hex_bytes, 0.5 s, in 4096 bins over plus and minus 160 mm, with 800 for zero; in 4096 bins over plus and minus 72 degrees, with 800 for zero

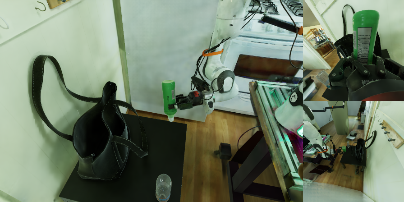R 83 598 591, -97 10 -21, -15 41 90, 63. Camera 869, 0 70 72, 100 0 0

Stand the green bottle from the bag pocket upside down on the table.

4CD94472B84C7D067FBF1
